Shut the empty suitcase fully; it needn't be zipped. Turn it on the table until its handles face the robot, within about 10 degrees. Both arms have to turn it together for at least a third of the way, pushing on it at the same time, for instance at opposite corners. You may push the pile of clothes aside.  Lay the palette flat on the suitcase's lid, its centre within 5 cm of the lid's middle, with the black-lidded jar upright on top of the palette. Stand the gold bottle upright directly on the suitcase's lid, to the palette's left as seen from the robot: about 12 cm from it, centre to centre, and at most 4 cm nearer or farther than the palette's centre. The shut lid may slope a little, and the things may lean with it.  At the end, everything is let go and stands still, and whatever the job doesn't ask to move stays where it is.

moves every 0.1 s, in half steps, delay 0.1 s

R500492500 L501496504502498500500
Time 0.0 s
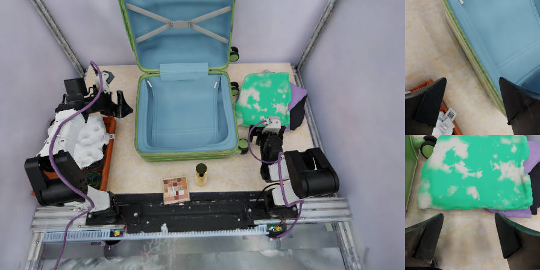C563 R572722373507520598600492494087 L426696380548559565587475458086

R500484502502500500500 L502490509504498499500
R497460503508498500500 L502476523512494501500
R496436507512498501500 L505460536520490501500
R495408511516496502500 L508436558531486502495
R494386515518496502500 L513416571541482502495
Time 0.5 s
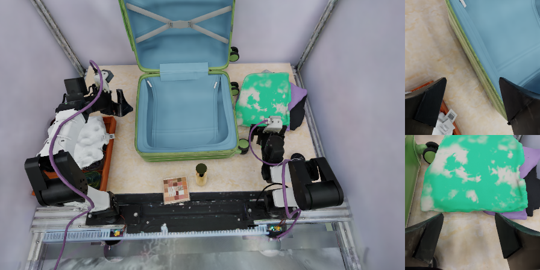C563 R572717372507517598600493494087 L426694382546557568588476460086

R488370530520494501500 L513394586549476502493
R480368540518492501500 L511376598557472502500
R469382558515492500500 L509362603564470502494
R461388573515492500500 L506350609568468501500
R446390592516492500493 L503342612570468501494
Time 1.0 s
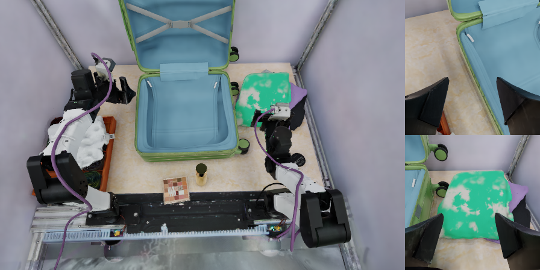C563 R569692378505501600600496495087 L429684395536542583593485467077

R443390603518494501493 L502338614570466501500
R442384609523496500491 L500338614570466499494
R445376612527498501495 L501338610568466499500
R447368611529500501493 L500336605570466499494
R447362611531500502500 L499332601570466499500
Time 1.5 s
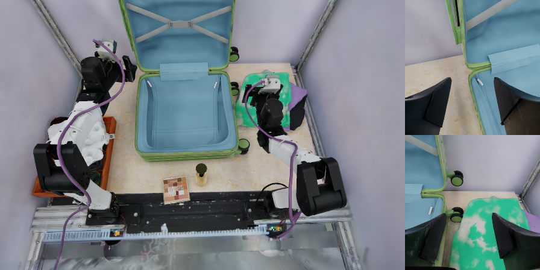C563 R557677399498495600600497502077 L432667413522515596598495479069

R448360609532500502494 L500334591568466499495
R446366608531500502500 L498338582566466498500
R445372606528500503494 L497350567562470499500
R445374606528498503500 L496360557558472500500
R446382598524498502494 L494378542549476500500
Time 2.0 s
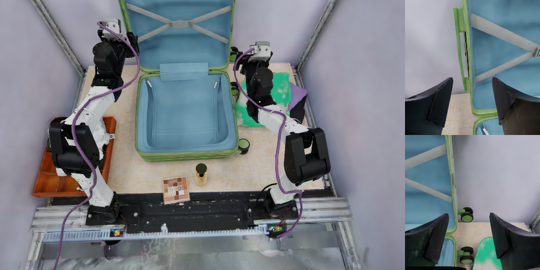C563 R547655421496479598600498503069 L434650431506486599600500494064

R450396593521498499500 L495390530544478499500
R453412579517498498495 L496408516535484499500
R454426569513498497500 L498420508529488499500
R462440554509498498500 L500432500523492500500
R466448543507498498500 L501442496521494499500
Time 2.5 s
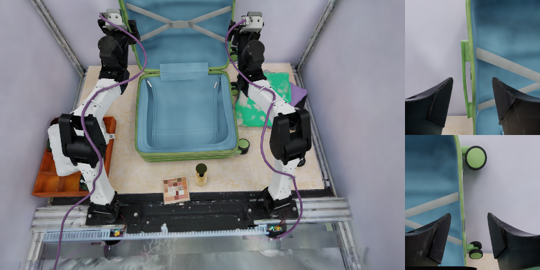C563 R538638439496466594600500504062 L434641438498471596600501503064

R474462529 L501450494516494500500
R481470520505500497500 L503454495516496500500
R485480511 L505456495515496500500
R486484505 L505456495515498500500
R487484501 L505462495513498499500
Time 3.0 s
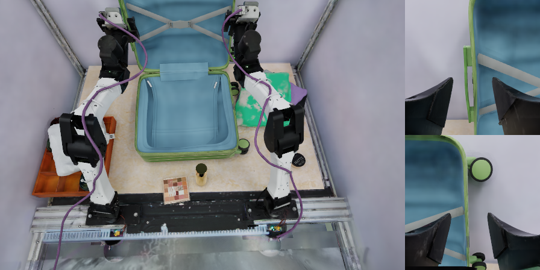C563 R536634445495464593600499505062 L434638438496468595600501504064

R490480498 L501472494508498500500
R490478498 L499486498
R490478498
R492482498
R494490499 L500504502
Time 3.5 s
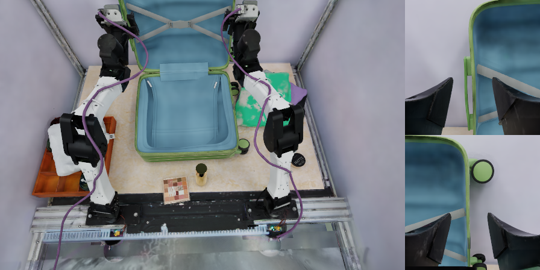C563 R535632445495463593600499505062 L434633438495463593600500506064

L501506502
R501504502 L501506502
L501504502
L502504500
hold
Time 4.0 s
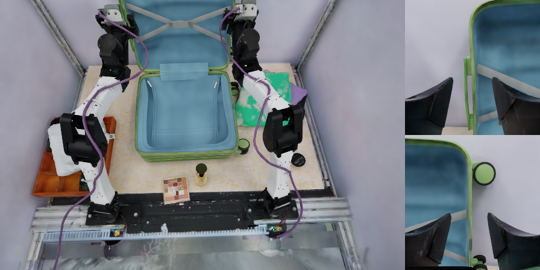C563 R534632445495463593600498505062 L434633438495463593600500506064

L500504500
hold
R501498504 L501502504498502500494
R500498508 L499502510498502500494
R499494522500500502494 L499498522500502500492
R498496534500500502494 L496498534500500500495
R497496547498500500488 L493498546498500500491
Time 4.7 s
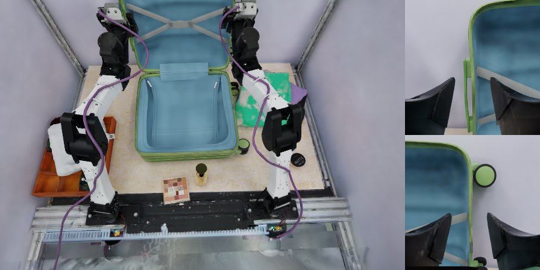C563 R533630446495462592600498505059 L434632439495462592600500506056

R497500553496500499491 L489502553496500499493
R501502552494500500488 L487500550496500501490
R505500547494500500493 L486498546496500501493
R505502538494500499492 L486500538494502500492
R506504533494500499500 L484500531
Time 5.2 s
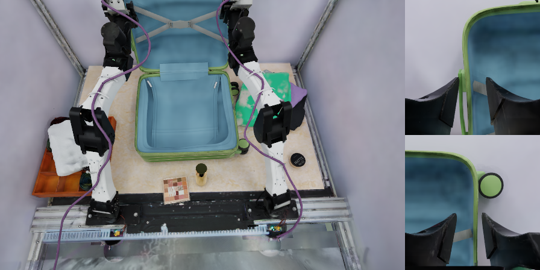C563 R531627455495460592600499505043 L435630448495461592600500506043

R510508525494500499500 L484506523
R509512521492498498500 L485508519
R511512515494498499494 L486512513496502501494
R509510513494498500494 L487510511496502499494
R510508509496498501487 L485510509498502500487
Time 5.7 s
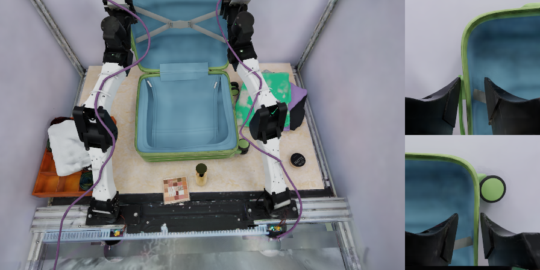C563 R531627458495462592600498505037 L435629452495463593600500506036

R509506506498498500487 L486506507498502500487
R509506506498498501487 L486504505498502500487
R507506506498498501487 L484502504500502500487
R503506503498498501488 L489502503500502500488
R500504502500498500490 L493504502500502500490
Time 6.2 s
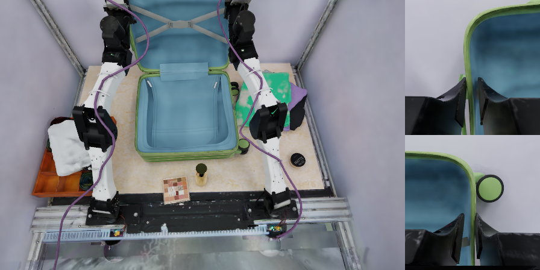C563 R532627459496463593600498504015 L434629452495463593600501506014

R495504495500496500492 L501502494500502500493
R497504487500498500494 L501502488500500500494
R498504468500498500495 L502502469500498500495
R500502452498500500495 L502500451500498502495
R500502428494502499495 L503500424497496503495
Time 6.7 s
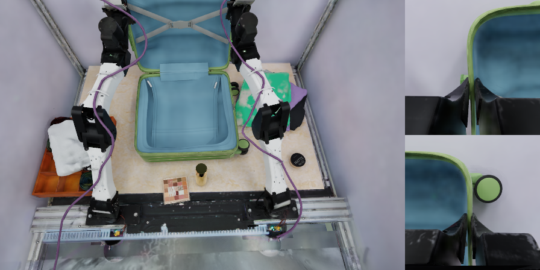C563 R533627458494460592600499506007 L434629451496461592600498503007

R501504414494504499504 L500502409493494504504
R504508396494506499500 L500508393493492504500
R504514386494506500500 L501514383493492504500
R505522382494506500500 L500522378493490504500
R505530382494508500500 L500530376493490504500
